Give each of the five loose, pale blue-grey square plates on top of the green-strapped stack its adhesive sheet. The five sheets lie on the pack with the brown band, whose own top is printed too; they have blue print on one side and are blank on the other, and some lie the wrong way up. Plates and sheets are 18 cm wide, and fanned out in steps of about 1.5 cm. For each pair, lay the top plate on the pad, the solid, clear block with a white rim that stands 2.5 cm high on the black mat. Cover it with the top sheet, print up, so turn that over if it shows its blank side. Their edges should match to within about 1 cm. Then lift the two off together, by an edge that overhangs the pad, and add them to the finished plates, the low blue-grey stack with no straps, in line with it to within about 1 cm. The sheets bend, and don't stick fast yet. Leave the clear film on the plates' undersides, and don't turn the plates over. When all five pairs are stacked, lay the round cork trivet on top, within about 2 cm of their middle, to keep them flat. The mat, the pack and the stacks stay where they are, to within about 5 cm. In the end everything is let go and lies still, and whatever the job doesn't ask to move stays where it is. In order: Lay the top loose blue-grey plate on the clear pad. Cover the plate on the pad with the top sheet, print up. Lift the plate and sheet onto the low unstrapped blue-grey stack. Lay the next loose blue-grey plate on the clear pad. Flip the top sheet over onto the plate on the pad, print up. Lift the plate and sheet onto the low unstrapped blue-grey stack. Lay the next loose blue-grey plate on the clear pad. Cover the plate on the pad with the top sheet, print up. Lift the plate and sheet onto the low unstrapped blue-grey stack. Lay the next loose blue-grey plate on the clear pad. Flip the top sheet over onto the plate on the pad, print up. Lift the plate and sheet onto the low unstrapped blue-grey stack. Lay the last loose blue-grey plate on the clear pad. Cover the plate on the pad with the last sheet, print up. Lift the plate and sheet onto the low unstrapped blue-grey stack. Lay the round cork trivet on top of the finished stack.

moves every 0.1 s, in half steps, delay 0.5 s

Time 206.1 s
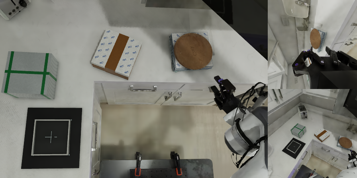C576 R598716316474544586512590458060e553621187

hold
hold
hold
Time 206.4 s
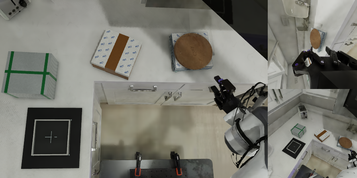C576 R598716316474544586512590458060e553621187

done
